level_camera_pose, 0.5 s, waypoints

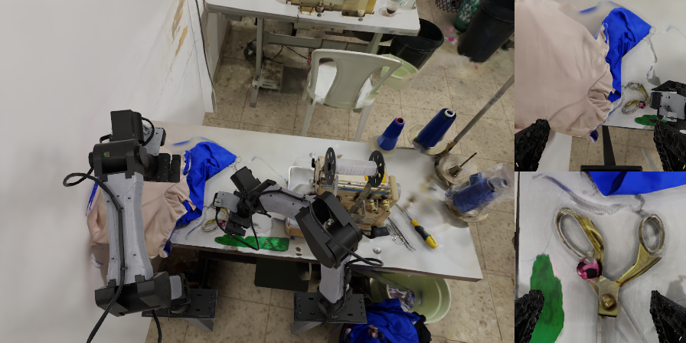R -61 952 398, -48 87 1, 16 8 98, 94. L -236 679 415, 2 90 44, 100 -1 -2, 94. Camera 988, 2 85 52, 100 -3 0
R485738349452587501516508598094 L441670354502590544600499498094

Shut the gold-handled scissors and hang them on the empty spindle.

R481733353445583514526501597094
